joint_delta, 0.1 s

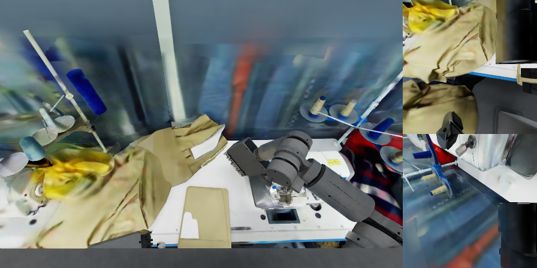R joints 134 -105 40 66 19 -77 99, 465 -257 235, 66 -74 -13, -69 -66 30, 162, tips -100 6 163, -212 -170 119, -192 -197 118, -51 -80 43, -35 -101 41. L joints -119 -48 12 128 29 -38 148, 95 233 151, 17 51 -85, 86 -49 -12, 139, tips -106 17 159, -183 167 132, -160 190 133, -47 83 40, -29 104 40. Torso joints 14. Base. Camera 33 1 852, 65 0 -76, 0 -100 0

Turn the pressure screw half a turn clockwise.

R481532521565533485447499t500501500i501500501m501501501r500500500l500500500 L500500500500500500500499t500500500i500500500m501499500r500500500l500500500 B500500500
